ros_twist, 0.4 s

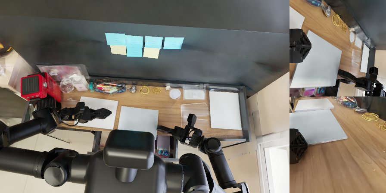R 258 -138 13, 27 74 -61, -20 -58 -79, 0. L 308 166 90, 27 -82 -50, -95 -31 0, 0. Camera 19 -48 1214, 34 1 -94, 8 -100 2

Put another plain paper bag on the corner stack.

right_twist: {linear: {x: -0.041, y: -0.031, z: 0.090}, angular: {x: 0.01, y: 0.01, z: 0.19}}
right_gripper: {position: 0.012}
left_twist: {linear: {x: 0.000, y: 0.000, z: 0.000}, angular: {x: 0.00, y: 0.00, z: 0.00}}
left_gripper: {position: 0.000}
